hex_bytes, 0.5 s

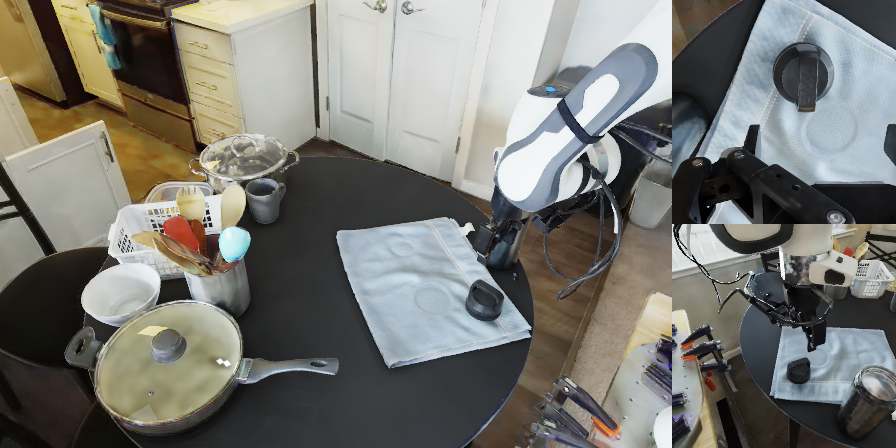R 313 639 672, -2 100 1, -75 -1 -66, 88. Camera 823, -1 64 77, 100 1 0

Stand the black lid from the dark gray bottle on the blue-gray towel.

80C7FF8147F78017FD00F
